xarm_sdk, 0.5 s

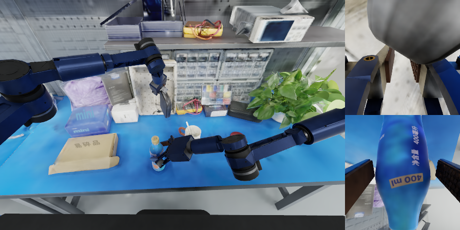R 346 68 130, 32 70 -64, -91 42 0, 73. L 716 82 192, 68 7 -73, -61 60 -51, 20. Base. Camera 19 0 644, 73 1 -68, 1 -100 0
right.set_servo_cartesian([346.3, 68.3, 129.8, 179.6, 50.0, -115.0])
right.set_gripper_position(823)
left.set_servo_cartesian([715.8, 81.5, 192.1, -145.2, 26.6, -117.0])
left.set_gripper_position(222)
base.move(0.0, 0.0, 0.0)

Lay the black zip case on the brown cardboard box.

right.set_servo_cartesian([334.9, 22.1, 172.2, 179.7, 50.0, -116.4])
right.set_gripper_position(848)
left.set_servo_cartesian([715.8, 81.5, 192.1, -145.2, 26.6, -117.1])
left.set_gripper_position(191)
